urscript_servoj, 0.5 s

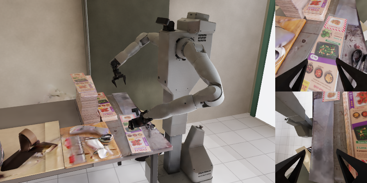R joints -14 -90 45 105 -30 -4 65, 362 -421 166, -15 53 -84, 98 -3 -20, 88. L joints 13 64 -47 -101 27 6 39, 457 218 66, 19 -73 -65, -97 -22 -3, 80. Camera 981 1690 899, -33 -88 -34, -94 35 0
servoj([-0.2455, -1.5709, 0.7809, 1.8365, -0.5224, -0.0689, 1.1307]) # right
rq_move(5) # right
servoj([0.2320, 1.1238, -0.8267, -1.7607, 0.4770, 0.1090, 0.6857]) # left
rq_move(29) # left

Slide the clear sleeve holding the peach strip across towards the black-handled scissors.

rq_move(0) # right
servoj([0.2253, 1.0331, -0.8260, -1.8161, 0.4266, 0.1897, 0.6385]) # left
